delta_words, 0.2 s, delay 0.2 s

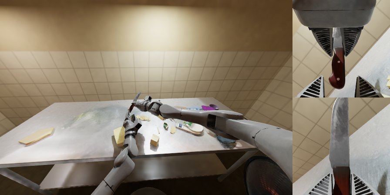R -119 473 681, -56 41 72, 64 76 6, 30. L -137 504 580, -14 3 99, 63 77 7, 54. Base. Camera 658, 0 50 87, 100 0 0

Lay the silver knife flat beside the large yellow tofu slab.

R right 0 tipaway 0 close 14 L left 8 up 2 away 41 tipaway 0 open 1 B500500500
